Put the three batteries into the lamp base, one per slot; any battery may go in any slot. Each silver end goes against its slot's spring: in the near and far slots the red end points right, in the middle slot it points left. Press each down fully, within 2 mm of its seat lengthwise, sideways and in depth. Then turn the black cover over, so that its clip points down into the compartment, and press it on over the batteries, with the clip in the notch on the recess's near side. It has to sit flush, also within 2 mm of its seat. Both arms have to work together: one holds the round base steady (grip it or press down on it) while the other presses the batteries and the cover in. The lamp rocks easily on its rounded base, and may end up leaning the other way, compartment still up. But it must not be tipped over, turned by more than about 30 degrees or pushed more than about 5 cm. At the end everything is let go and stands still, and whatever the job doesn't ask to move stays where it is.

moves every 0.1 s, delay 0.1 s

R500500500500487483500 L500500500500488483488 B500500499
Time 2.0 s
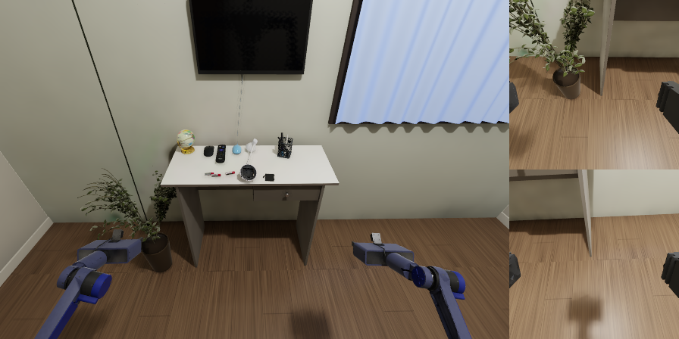C536 R605686390498562579600504499082e613652246 L392680389498558581600500503082e394652243 E500537

R496501499500473466500 L501501500500477468488
R498501499500470463500 L503501500500475465482
R498501499500470463500 L505500500500475464485
R498501499500470462500 L504500500500475464481
R497501499500470463500 L504499501500475464485
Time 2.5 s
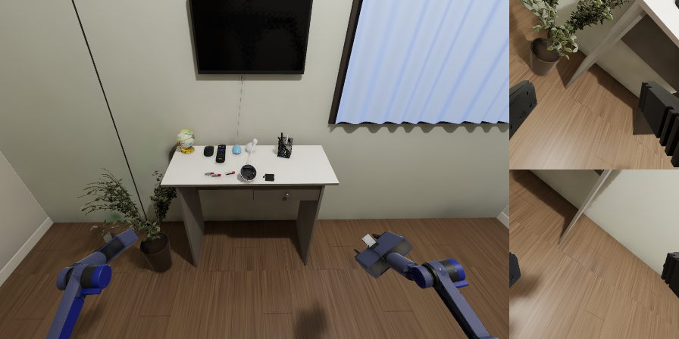C536 R605685390499561579572445544082e634646249 L391681389498558581571444542056e413652245 E500537

R498501499500483480500 L504499501500474464480
R499501499500497497500 L504499501500474464484
R497502498 L505499501500487481493
R496502498 L505499501
R496502498 L502500500
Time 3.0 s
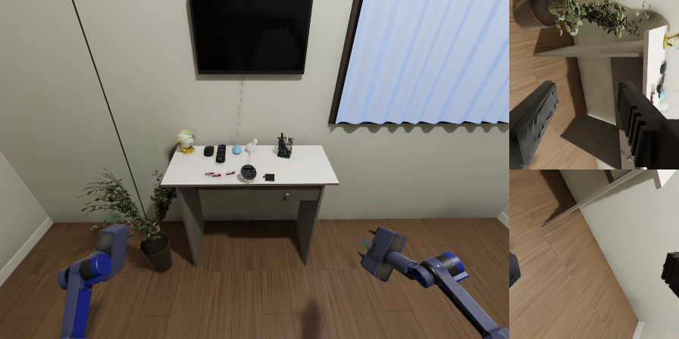C536 R606684390498561579545429555082e645641253 L392680389498558581513420558035e431648251 E500537

R497502498
R498501499
R498501499 L502500500
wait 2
R499502500499499500500e499500502
R494506499496498499500e495501505
R487510498492497499500e489503510
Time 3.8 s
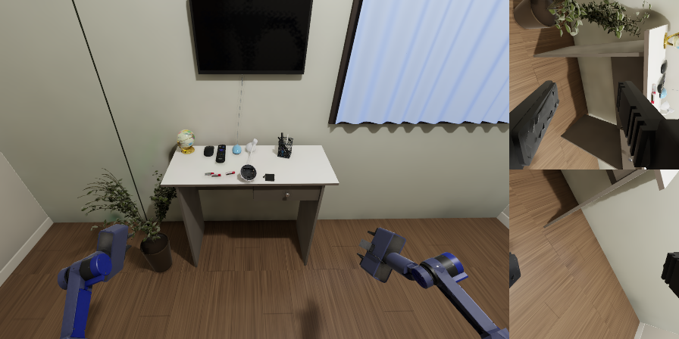C536 R605686390498562578544430556082e644641254 L392680389498558581514420558034e431648251 E500537

R479513497489495500500e484505513
R470515495487492501500e479505516
R459514492486488503500e476505519
R448510489485485504500e472504522
R439504485485481505500e469502525
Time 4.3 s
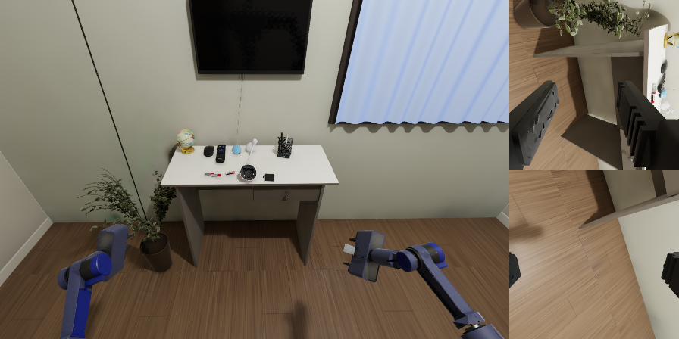C536 R588694386486579560533447578082e633643262 L392680389498558581514420558034e431648251 E500537

R431495482486477508500e468501526
R426487479487474510500e467498526
R425478476490471511500e466496526
R428469473493470512500e467495524
R432464472495471513500e469493523
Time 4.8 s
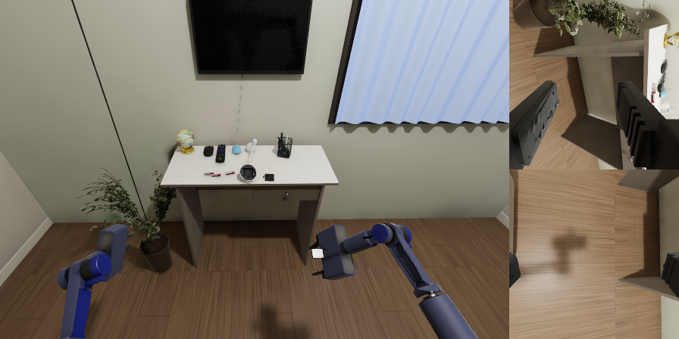C536 R551688373452585524494470595082e616643275 L392680389498558581514420558034e431648251 E500537

R441462473498473513500e472492521
R451462475499476512500e476492517
R461466479500480511500e480492515
R473474485501485509500e485494510
R486485491500491505500e491496506
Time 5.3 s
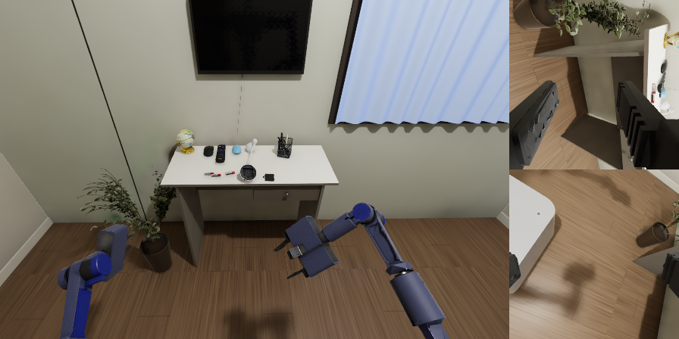C536 R524670359431572493458467585082e603639284 L392680389498558581514420558034e431648251 E500537

R495494497500497501500e497499502
hold
hold
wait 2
L505498503500500498500e499500502
L519494509499502495500e497499507
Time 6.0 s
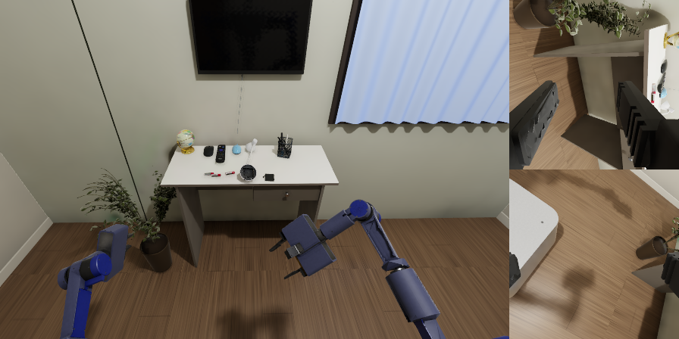C536 R522667358429570490455466583082e601638286 L393680389498559581514420558034e431647252 E500537

L538489516498505491500e495498513
L555483521497506487500e493497519
L568480521494507484500e490495524
L578479516491509484500e489493528
L582479509488510486500e488491531
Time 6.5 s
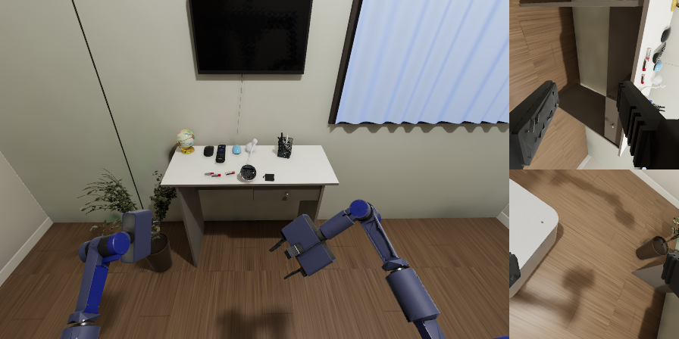C536 R522667358429570490455466583082e601638286 L421672398520562576501423564034e427645261 E500537

L581483499484509488500e487488533
L575488489481508491500e487486534
L565493480479507495500e487484535
L551498473477504499500e487482534
L536503469476502503500e488480533
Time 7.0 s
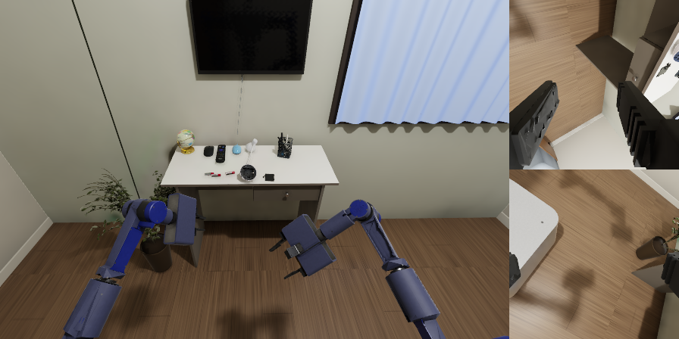C536 R522667358429570490455466583082e601638286 L462666393543578546498450587034e420638278 E500537

L522507467477499507500e489480531
L508508468479497511500e490480527
L497507472482496512500e492481524
L491505477485495512500e493483520
L489504481488495511500e494485516
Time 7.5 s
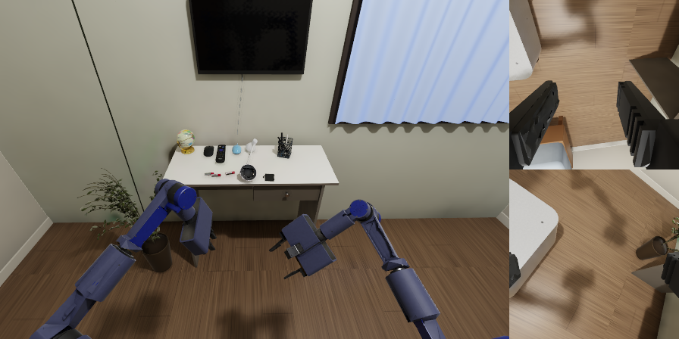C536 R522667358429570490455466583082e601638286 L469670376528595511497489599034e414629292 E500537

L489502487492495508500e496489511
L493501493495497505500e498494506
L497501498e500497503
hold
hold
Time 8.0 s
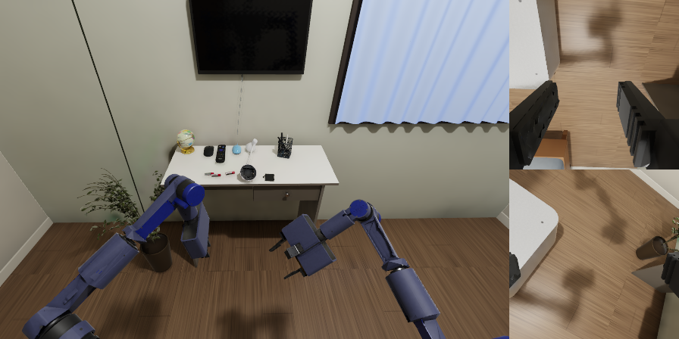C536 R522667358429570490455466583082e601638286 L466671371518598501492500600034e413624297 E500537

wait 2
B505499501
B510498502
B514497503
B517496504
B518495504
B518495504
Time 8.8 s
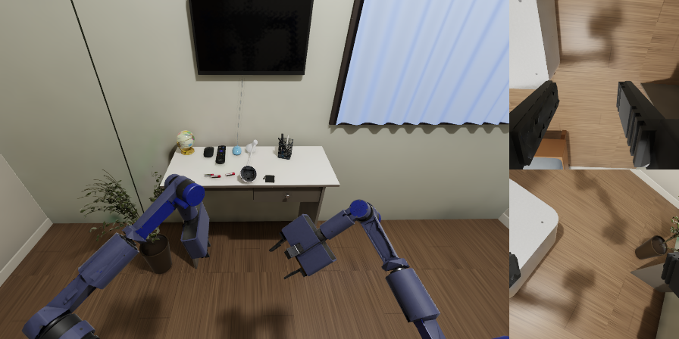C536 R518665358429570490455466583082e597636286 L462669372518598501492500600034e409622298 E500537

B518494504
B518494504
B518494504
B519495504
B519495505
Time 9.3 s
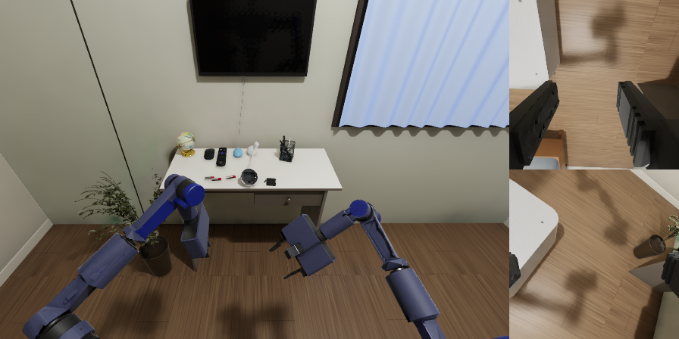C536 R512667356429570491456466583082e590638282 L457671370518598501494500600034e402624298 E500537

B519495505
B518495505
B518495504
B518495504
B518495504
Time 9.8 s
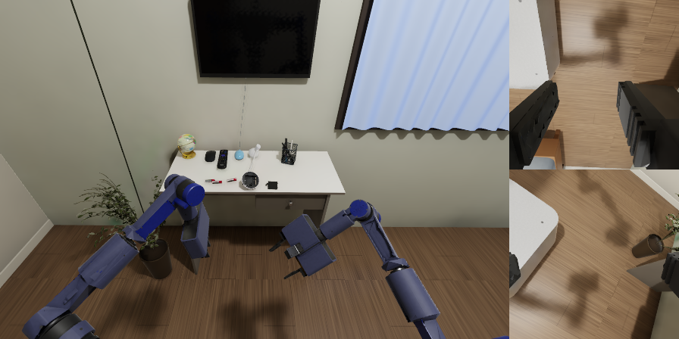C536 R518668357429570489454466582082e598638285 L463671370518598501491500600034e410624296 E500537

B518494504
B518494504
B518494504
B518495504
B518495504
